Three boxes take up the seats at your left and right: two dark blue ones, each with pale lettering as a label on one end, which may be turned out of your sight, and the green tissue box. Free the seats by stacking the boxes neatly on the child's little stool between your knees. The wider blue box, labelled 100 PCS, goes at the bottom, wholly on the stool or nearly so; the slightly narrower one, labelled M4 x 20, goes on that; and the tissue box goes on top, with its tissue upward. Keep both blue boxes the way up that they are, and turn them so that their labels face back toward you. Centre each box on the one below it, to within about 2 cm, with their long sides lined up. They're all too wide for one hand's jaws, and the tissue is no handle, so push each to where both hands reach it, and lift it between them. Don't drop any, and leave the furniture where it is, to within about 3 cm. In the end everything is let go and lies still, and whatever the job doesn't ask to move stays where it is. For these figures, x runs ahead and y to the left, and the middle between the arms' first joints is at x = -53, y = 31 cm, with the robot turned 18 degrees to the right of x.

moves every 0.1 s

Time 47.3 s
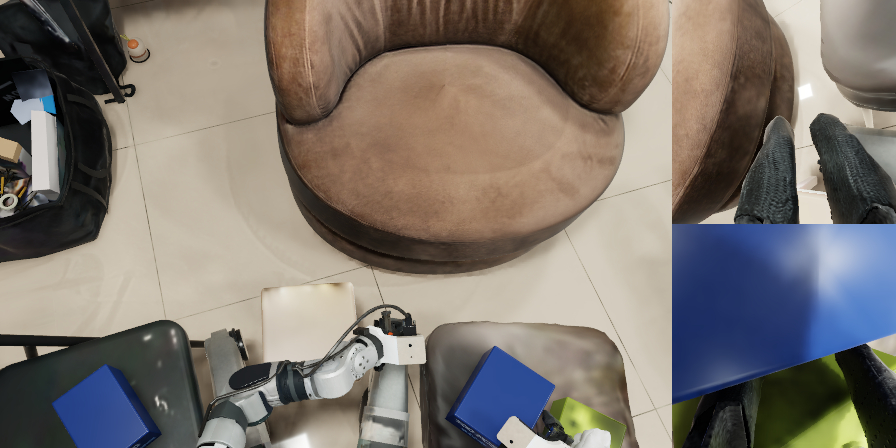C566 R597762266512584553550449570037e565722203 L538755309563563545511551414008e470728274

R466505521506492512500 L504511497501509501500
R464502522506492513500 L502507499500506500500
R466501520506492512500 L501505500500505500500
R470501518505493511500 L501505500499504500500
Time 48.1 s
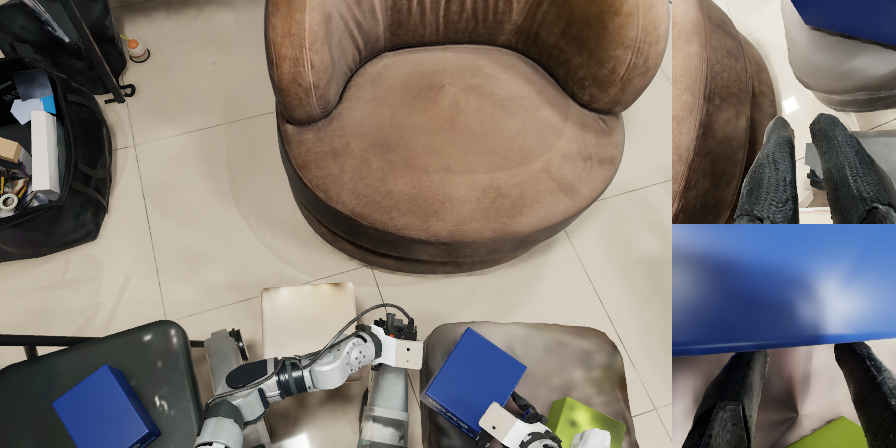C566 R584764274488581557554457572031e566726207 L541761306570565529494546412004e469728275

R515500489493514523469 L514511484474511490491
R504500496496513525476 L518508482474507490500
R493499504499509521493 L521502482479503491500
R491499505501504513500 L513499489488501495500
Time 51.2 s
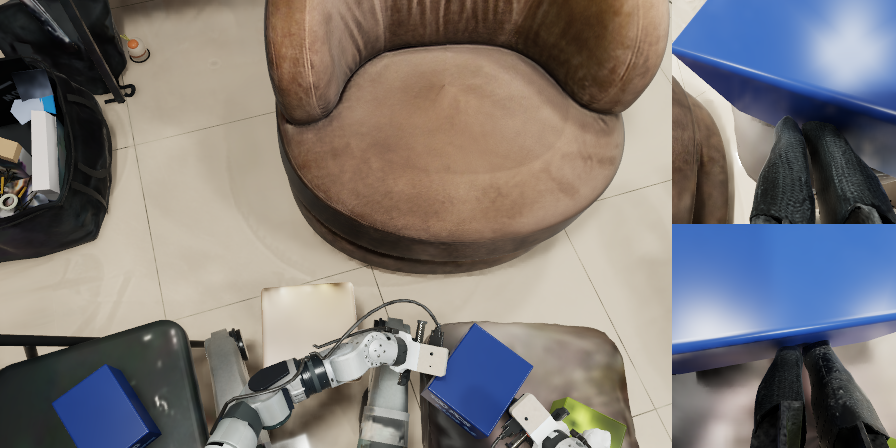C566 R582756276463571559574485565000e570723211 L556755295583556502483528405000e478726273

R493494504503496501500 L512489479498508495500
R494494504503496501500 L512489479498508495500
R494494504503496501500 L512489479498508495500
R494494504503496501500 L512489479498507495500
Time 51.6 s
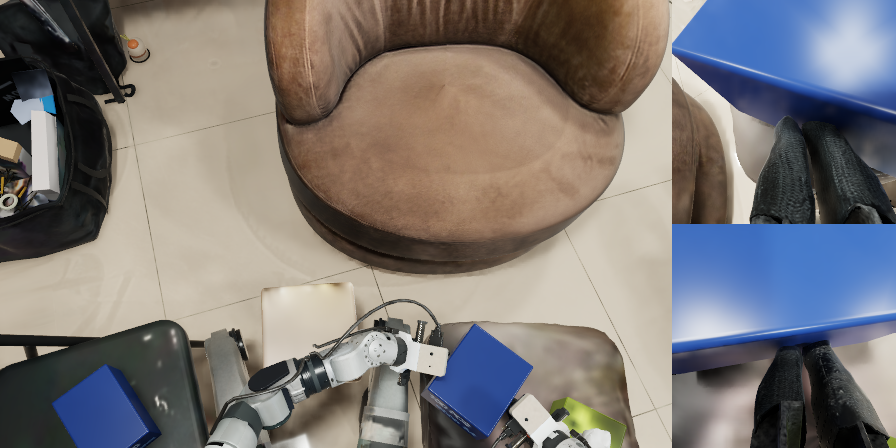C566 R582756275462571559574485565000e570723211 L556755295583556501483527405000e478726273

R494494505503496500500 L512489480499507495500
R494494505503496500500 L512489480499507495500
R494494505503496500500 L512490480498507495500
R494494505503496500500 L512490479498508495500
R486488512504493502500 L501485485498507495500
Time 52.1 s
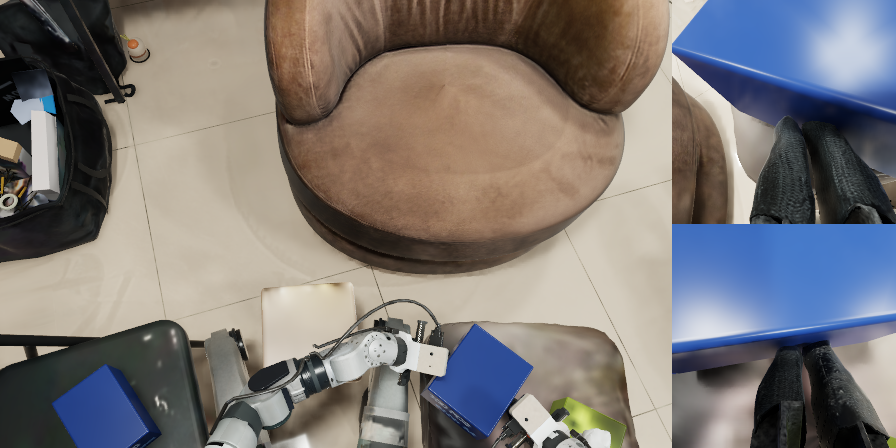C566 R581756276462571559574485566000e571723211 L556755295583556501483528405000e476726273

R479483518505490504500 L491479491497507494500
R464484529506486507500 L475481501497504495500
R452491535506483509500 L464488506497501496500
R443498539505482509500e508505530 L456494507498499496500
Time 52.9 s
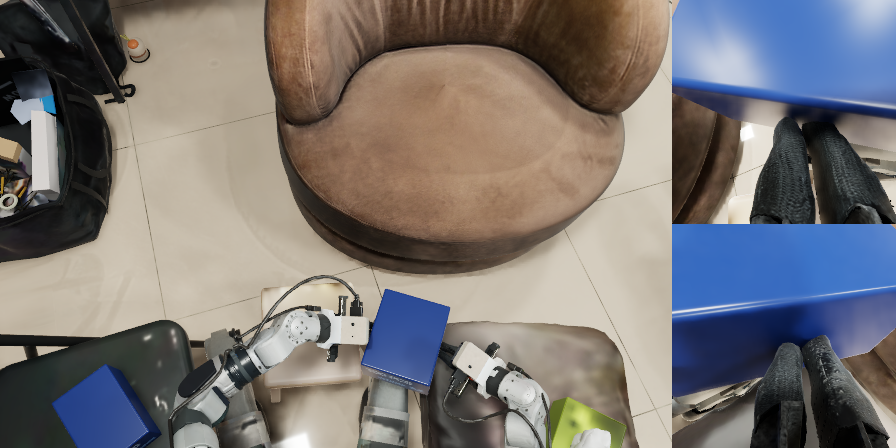C566 R553754298435557551554487583000e573728229 L523757308581558511496524403000e451729273

R439525525499486504500 L462507504502495497500
R440531522499487501500 L464513503502493498500
R440534520500487500500 L467517503503492498500
R439537517500488498500 L468521504504491498500
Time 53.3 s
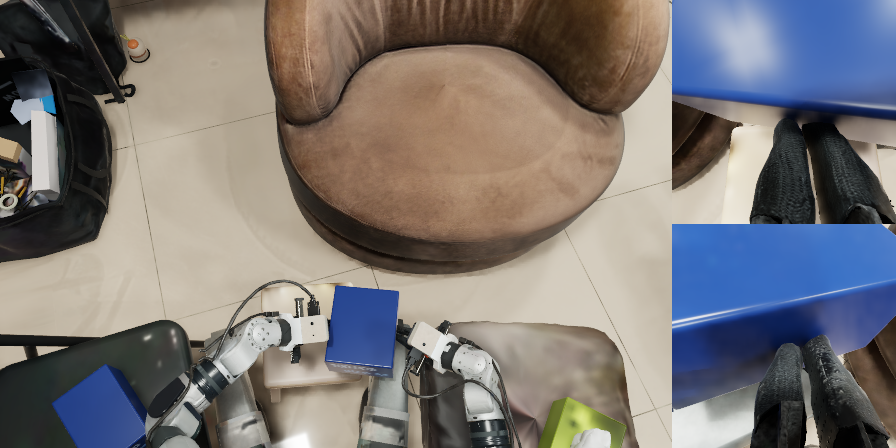C566 R532765309428555542544490589000e566736243 L500768311574563525513523404000e439732264

R439538515500487497500 L470522503504491497500
R438539511501487497500 L471525502504489497500
R438540510501487496500 L472527501504488498500
R440542507502489495500 L476531500504486498500
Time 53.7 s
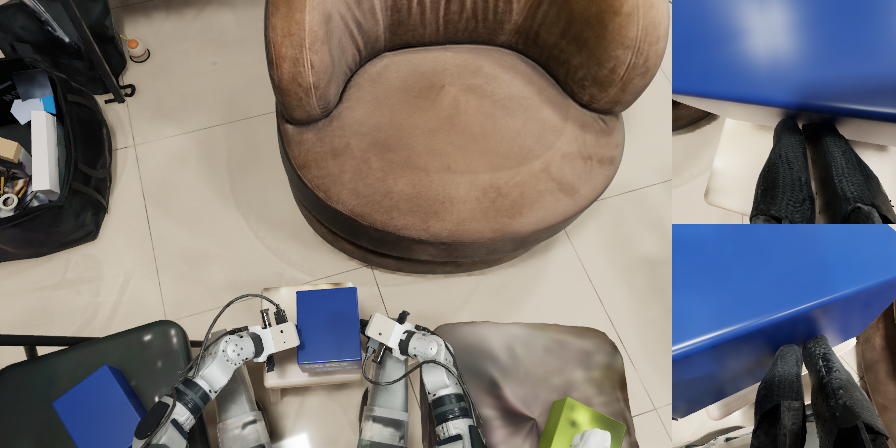C566 R516780315429559537538488592000e555741252 L484782312564566539530525408000e435735256

R442543505502489494500 L479533500504485499500
R454540500502492493500 L491529500503488499500
R465533498502494493500 L503524500502491500500
R472525496503495494500 L514519500502495500500
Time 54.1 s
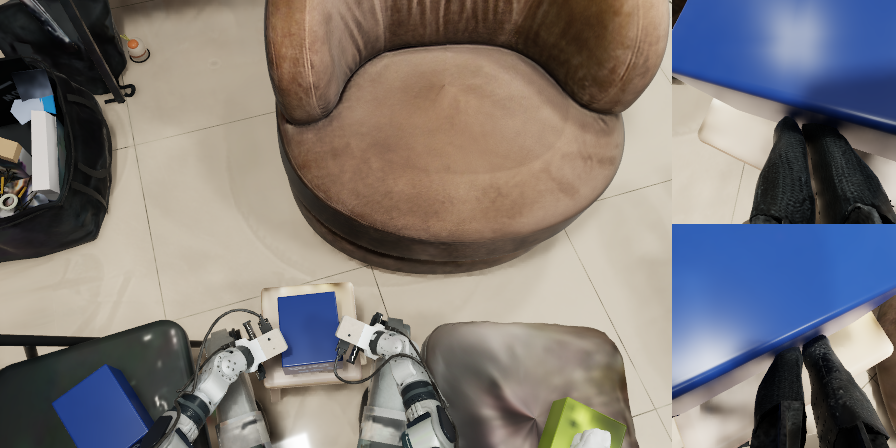C566 R508795316434566536536486592000e545742259 L475794312552569550545527415000e437739252

R476520496503496495500 L516520497501496501500
R475512496504495497500 L519518495500499501500
R477508498504495497500 L519516494499500501500
R476499500504494500500 L519508494
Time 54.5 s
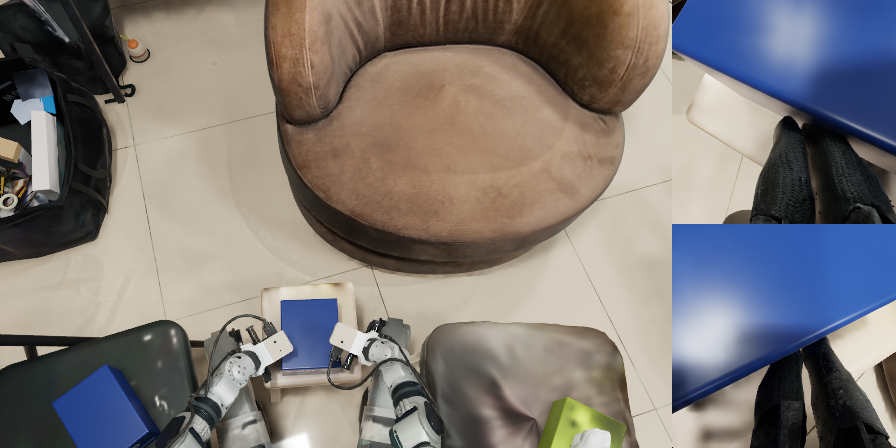C566 R508804315442572539539482590000e540741261 L475801313543572555552530420000e442741253

R477495499503493501500 L519501495500505498500
R477492499503493502500 L522497495501506496500
R477492499502493502500 L522496495501506496500
R478492499502493502500 L522496495501506495500
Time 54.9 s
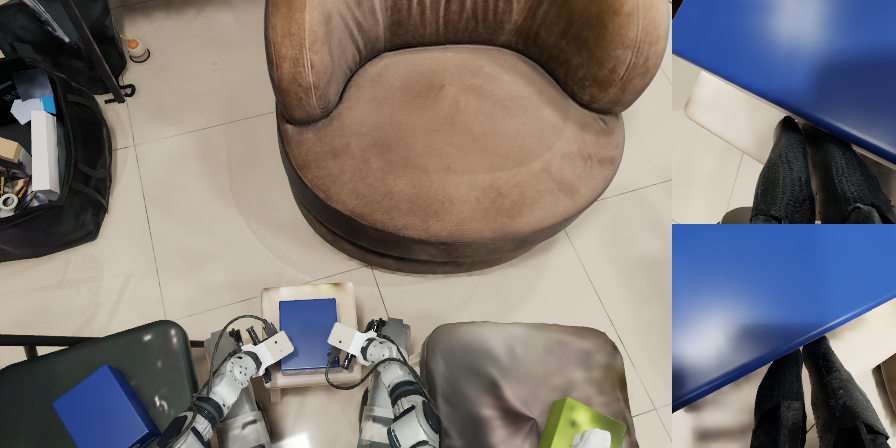C566 R507804315443572540539481590000e539741262 L474803313541573555552531420000e442742253

R478492498502492503500 L522496495500506495500
R478492498502492503500 L522496495500506495500
R478492498502492503500 L522495495501506495500
R478492498502493502500 L522495495501506495500
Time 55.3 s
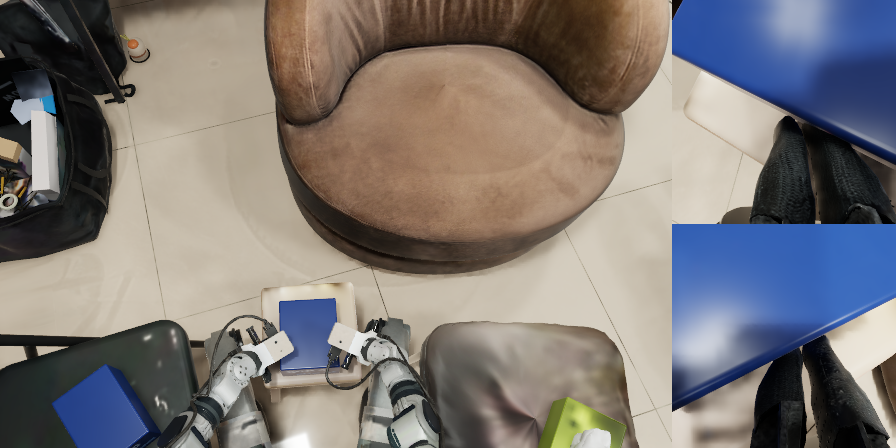C566 R507804316443572540539481590000e539741262 L474803313541573555552531420000e442742253

R478492498502493502500 L522495495501506495500
R485493500502494501500 L516497495501505497500
R492494501502495500500 L511499495501504498500
R499496502502496499500 L506501495500503500500
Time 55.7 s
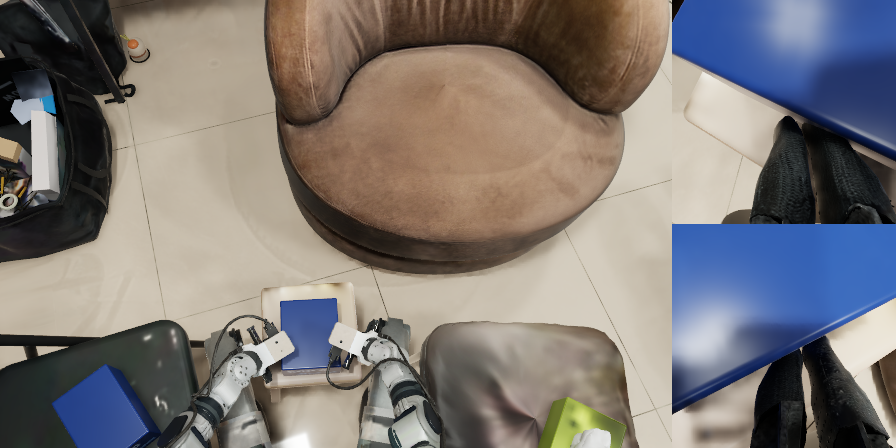C566 R508804316444573540539481590000e539741262 L475802313542572555551531420000e442742253

R503497503501497497500 L499503494499501501500
R510499504501498496500 L490505494493499503500
R516500506501498496500 L482505495489497504500
R513490506508494497500 L480496489492493498500
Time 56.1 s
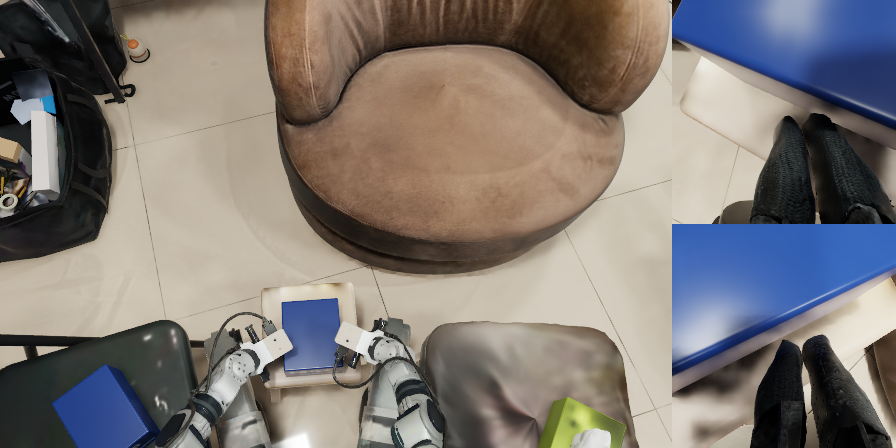C566 R513805316446574540539480590000e541741262 L472802312540576551552527419000e441741252

R507480505515489499500 L484486483497490491500
R496465502523483501500 L493472471502489483500
R488455500527479502500 L497460467506487479500
R478449492527476507500 L501450456508488476514
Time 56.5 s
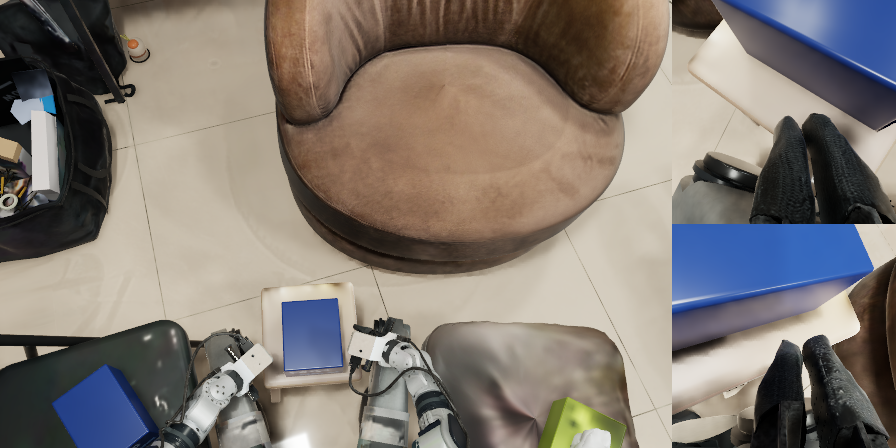C566 R516795316438563547526459588000e550742256 L468794300545568558568516428001e432738238

R472447487525476510500 L501443452509489475507
R467448481520477515500 L498442447510492477508
R469451477516479517500 L492445444509493480500
R470453477510482520500 L484454441506493484510
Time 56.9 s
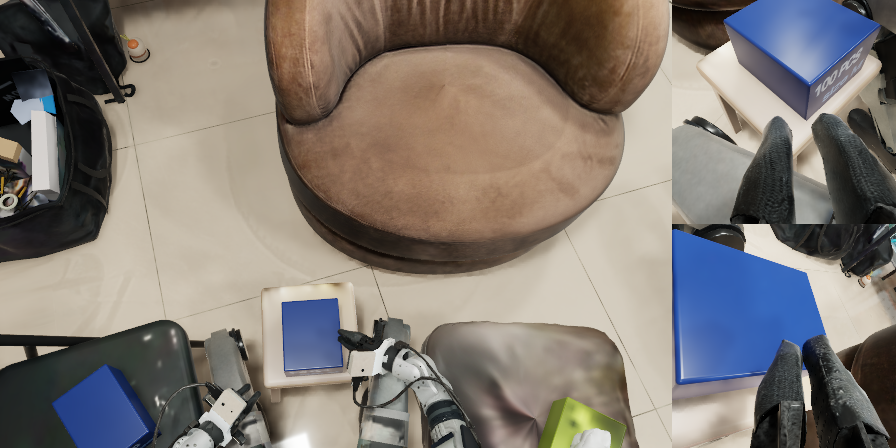C566 R507780309418541540513444582000e554742251 L464778280552552568579503438012e426727215

R473456478506484521500 L477463438503493488508
R475460482502486520500 L467473439502493495510
R476463485499487519500 L460479440501493501507
R475469489496488516500 L452485442499494507509
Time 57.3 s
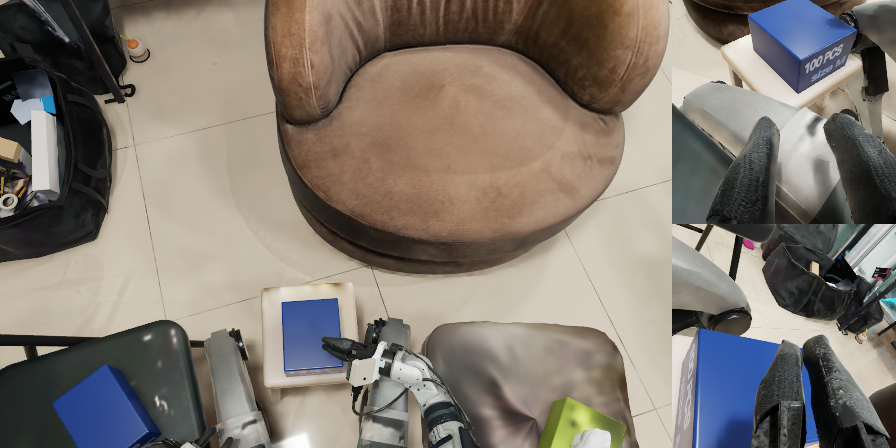C566 R499768303406520528513447584000e553742251 L451769259546548575585500448024e426710202

R474471492494489515500 L448488443497495511506
R473475495492489512500 L442490445496495516509
R472478497490490510500 L437490445494493520507
R471481499490491507500 L435492453493494522506
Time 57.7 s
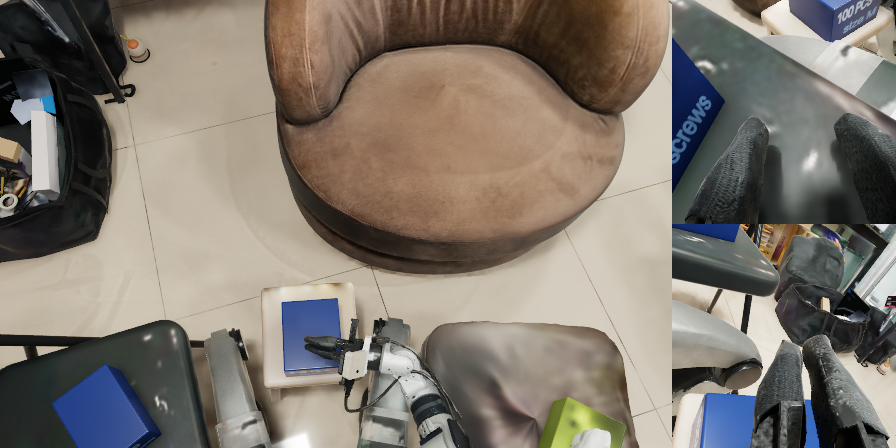C566 R490760301402509516511458590000e550743254 L432764242531556577587516453035e429701197

R471484500490492505500 L435494460492495523500
R477488500493493502500 L449497471493496518500
R483492500495494501500 L463498477493497514500
R490495499498496500500 L481500483494498507500
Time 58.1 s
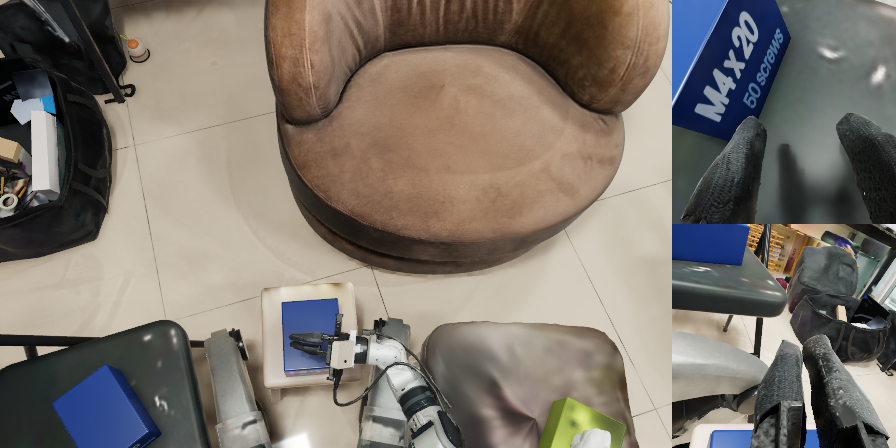C566 R484757302401507510507467594000e547742256 L416763237517563576583532455036e429700197

R493496499 L491501486494498503500
R496497499 L496502487494498501500
R495496499 L497502487495498501500
R495495498 L497502486494498501500
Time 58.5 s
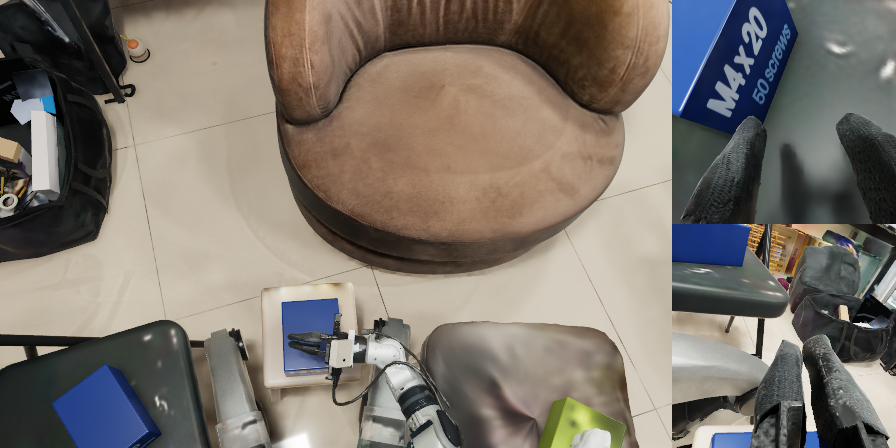C566 R484757302401507510507468594000e547742257 L415762236515563576583533455036e429700197

R495496498 L497502486494499501500
R496496499 L499502489495499500500
R498498500 L499502494
L500501495
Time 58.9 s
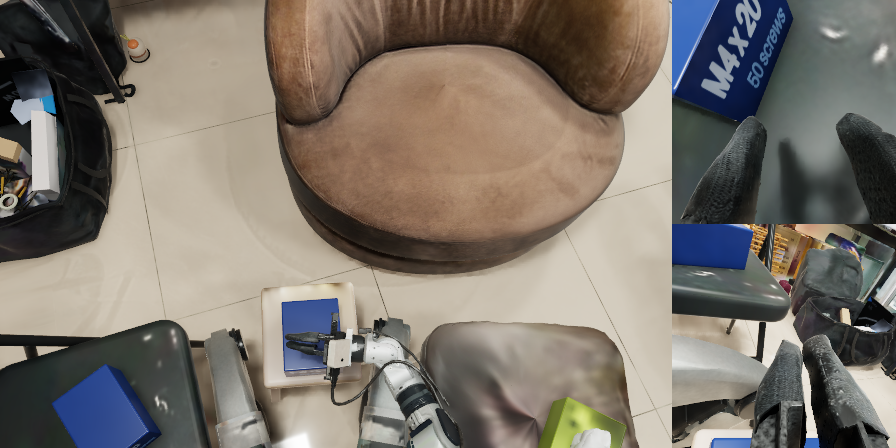C566 R483756301401507508505467594000e547742257 L415763234515566573583532455036e429699197

L500501498
hold
hold
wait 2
R494497500499499499500 L487501502498501505500
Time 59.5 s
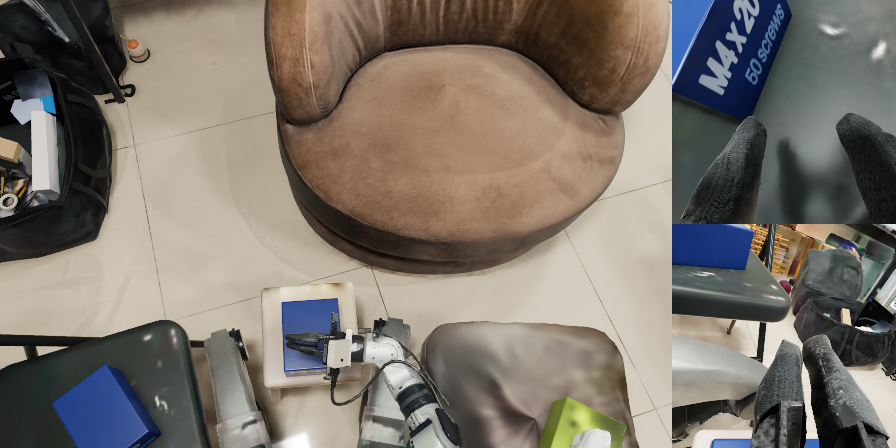C566 R483756301401507508505467594000e547742258 L414763233514567572583531455036e429699198

R489495500498498498500 L475503505496502510500
R480492499497496495500 L455504511492504518500
R474492499496496493500 L445505515490505522500
R470494496497496490500 L440503526491506524500
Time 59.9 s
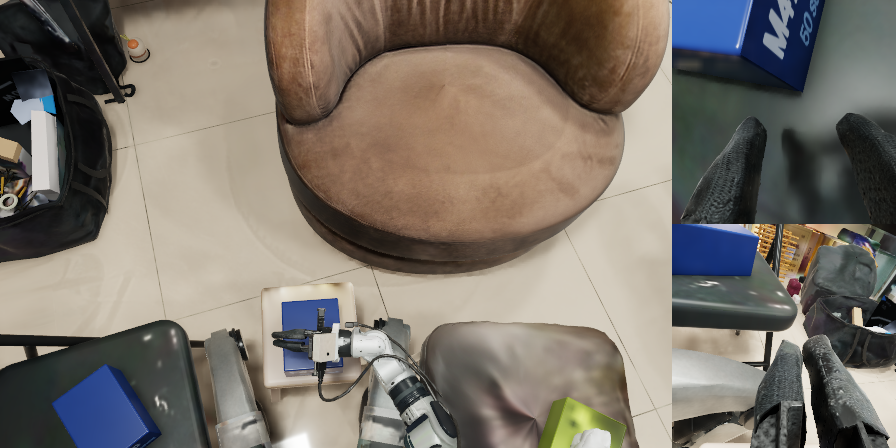C566 R476753301401512503499470595000e545741260 L400765237504576565573542447036e425699203

R470497494498497488500 L442500535494505524500
R468499491502497486500 L447497545497505522500
R467501489506498484500 L452495550499505520500
R473504489508499486500 L468495543500504514500
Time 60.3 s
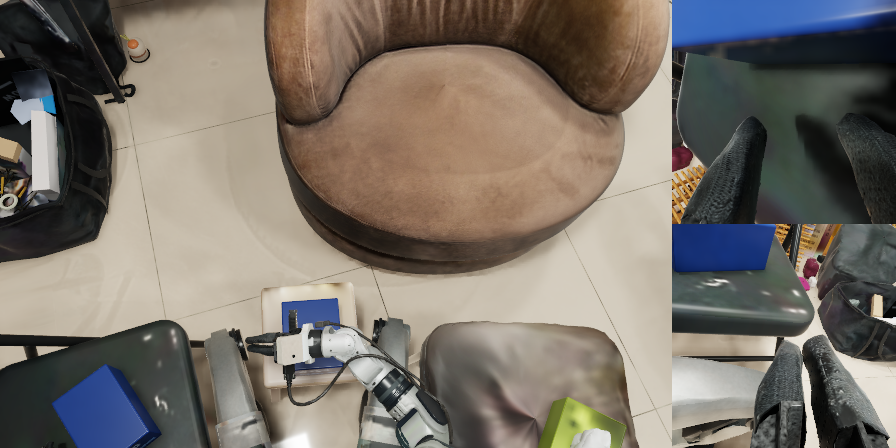C566 R464751298404527499491469594000e541739264 L383764254490577564557557440036e419703212

R479505490508500489500 L484496533500505509500
R486505493507500492500 L502499524502506502500
R489504495506500494500 L512499523505507498500
R490504495508500495500 L519499527503512499500
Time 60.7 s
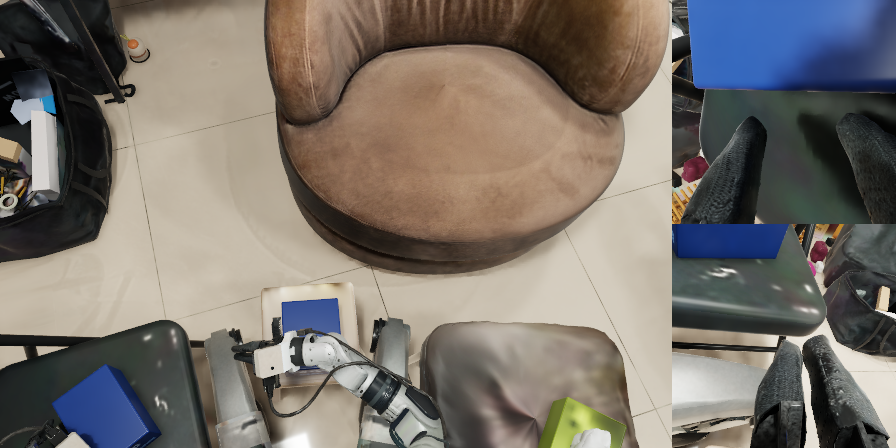C566 R459753295407536500486464592000e539739265 L383764262492575565551559438036e418705216

R489505493509499495500 L523498535500518501500
R489506492511499494500 L526498539498522503500
R488506491512498494500 L528498538498523504500
R489507490514498495500 L532498535499524504500
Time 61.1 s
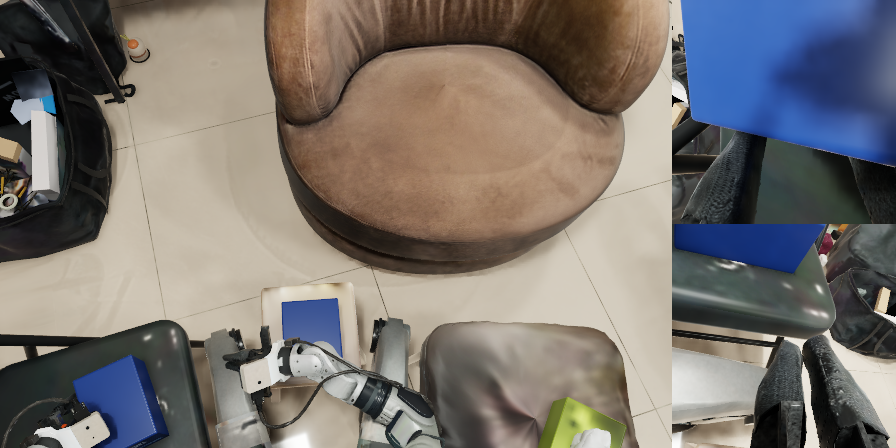C566 R455756291409542502481455587000e537739265 L392764274506577564534558426036e416706222

R489508489515497495500 L534498533499525504500
R491507490514497496500 L535497528500524504500
R493506491512497497500 L534497524501523503500
R495505493511498498500 L531497520502520503500
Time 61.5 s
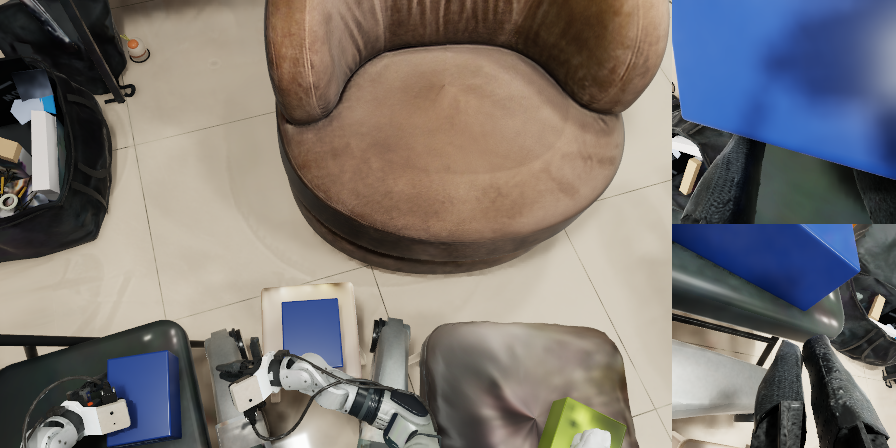C566 R453759287411546504475444579000e535739265 L402765282519578559511558420036e416707226

R495504493511498499500 L529495520503519502500
R494505492511497500500 L509495512503509503500
R494507490511496500500 L491494508504501504500
R490510485516491500500 L481494493507492497471
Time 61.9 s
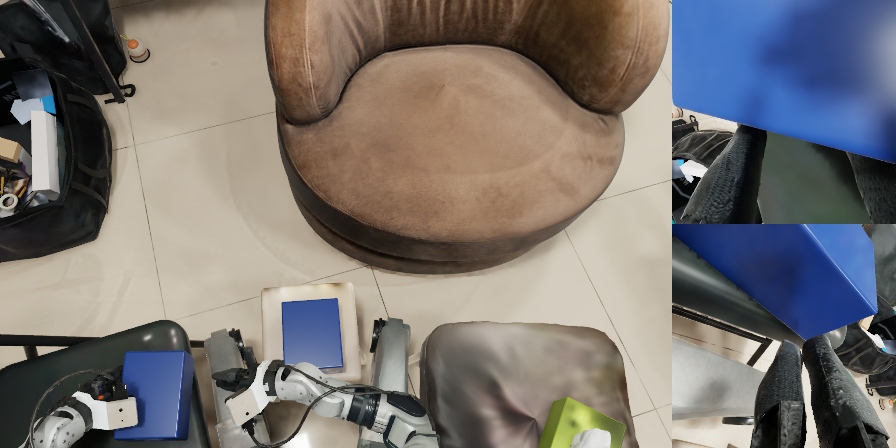C566 R451761284411546505470435570000e534739265 L405766284523578558504559419030e416709227

R487514481521488500500 L480491485512487490471
R483512483520488500500 L492489486513488486476
R480507488517490501500 L502490491513492486491
R486503494511495501500 L506490500509497492500
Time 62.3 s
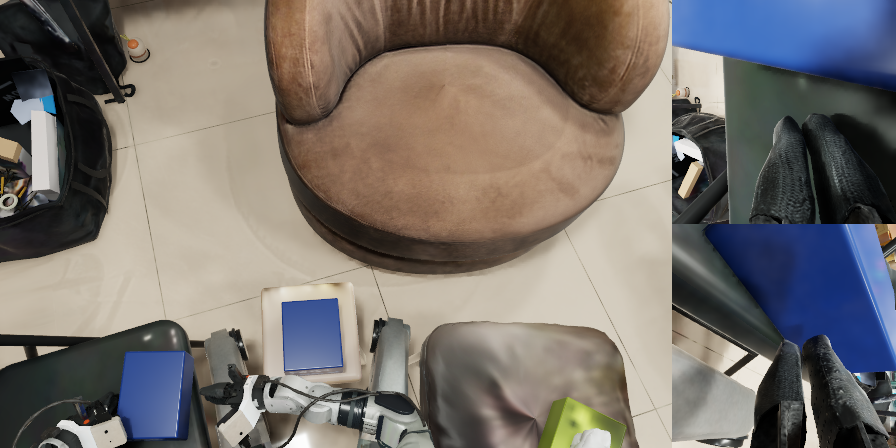C566 R445764278411545502463424553000e531739265 L402766277525570567522564426000e417712224

R494502500506499500500 L502490505507499497500
L501490509504500500500
R499499502 L500491510504500500500
R499499501 L500493509504501500500
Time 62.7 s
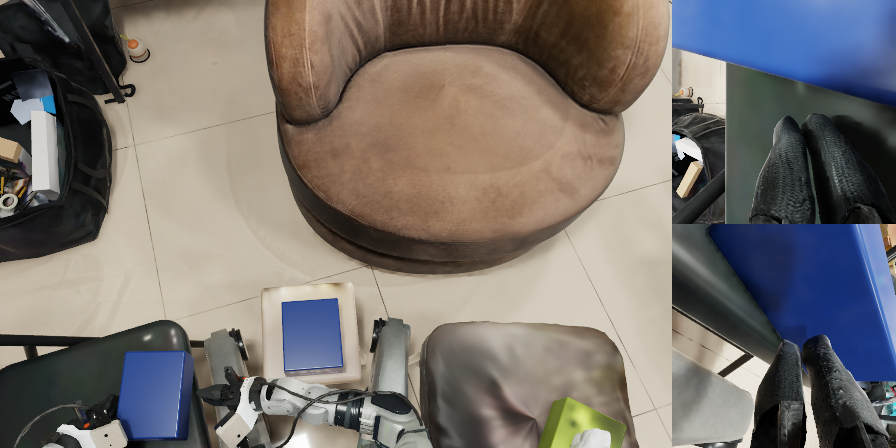C566 R444765278411545502462422549000e530739265 L403765276526567569526565428000e417712222

R499499501 L499493509504501500500
L500495505
hold
L501498502
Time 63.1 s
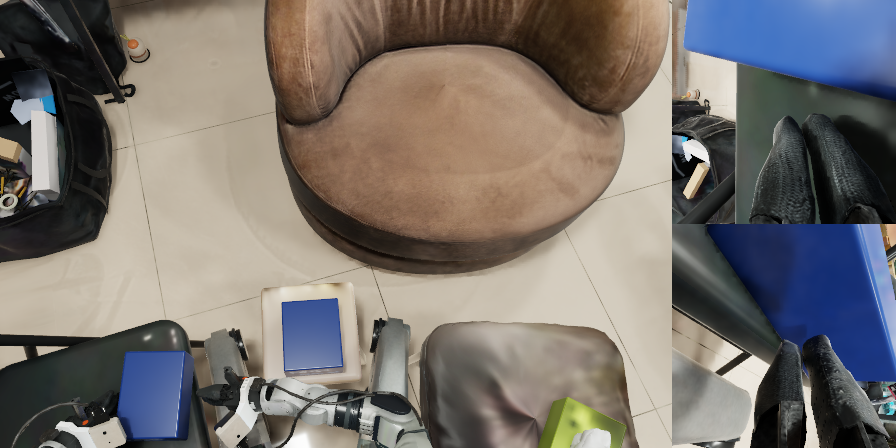C566 R444765278411545503462421548000e530739265 L403764277526565571525567430000e417713223

L499498502
L499499501
hold
hold
